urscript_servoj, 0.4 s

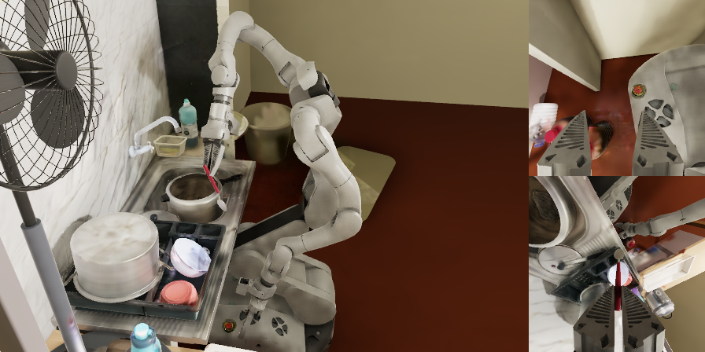R joints 58 -34 -107 -130 -23 28 30, 188 172 299, 16 59 -79, -80 55 25, 13. L joints 110 12 0 -102 0 41 0, 74 326 -334, 37 10 -92, -14 -98 -17, 119. Base. Camera -32 1521 1206, 2 -83 -56, -100 -2 0
servoj([1.0108, -0.5993, -1.8603, -2.2693, -0.3980, 0.4835, 0.5185]) # right
rq_move(227) # right
servoj([1.9195, 0.2177, 0.0028, -1.7766, 0.0039, 0.7079, -0.0011]) # left
rq_move(3) # left
set_base([0.000, 0.000, 0.0000])

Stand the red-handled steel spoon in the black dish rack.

servoj([0.9447, -0.5507, -1.8293, -2.3224, -0.6691, 0.4318, 0.4865]) # right
rq_move(255) # right
set_base([0.000, 0.000, 0.0002])
